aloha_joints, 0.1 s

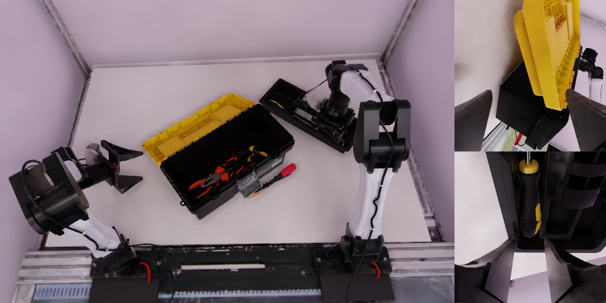R joints 1 121 95 -65 0 -51, 379 -328 56, -1 -1 -100, 79 -61 0, 38. L joints 33 93 35 -16 62 -31, 277 297 74, 60 -67 -43, 44 -17 88, 88. Camera -199 -9 956, 51 3 -86, -1 -100 -4
[0.582, 1.624, 0.619, -0.279, 1.086, -0.536, 0.99, 0.017, 2.113, 1.661, -1.133, 0.001, -0.889, 0.43]

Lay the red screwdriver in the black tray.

[0.582, 1.624, 0.619, -0.279, 1.086, -0.536, 0.99, 0.025, 2.065, 1.782, -1.289, 0.008, -0.848, 0.43]
